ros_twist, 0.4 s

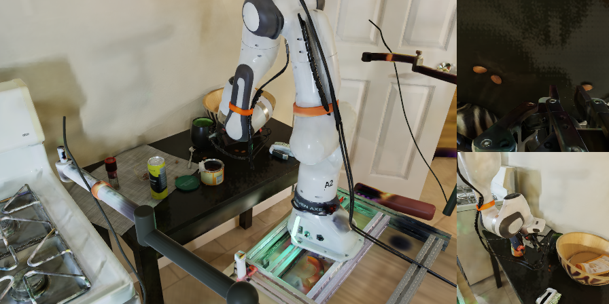R 481 -118 66, 37 -13 -92, 32 95 0, 24. Camera -426 849 859, 57 -63 -52, -74 -67 0

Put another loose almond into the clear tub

twist: {linear: {x: -0.007, y: -0.152, z: -0.056}, angular: {x: 0.01, y: 0.01, z: 0.01}}
gripper: {position: 0.024}
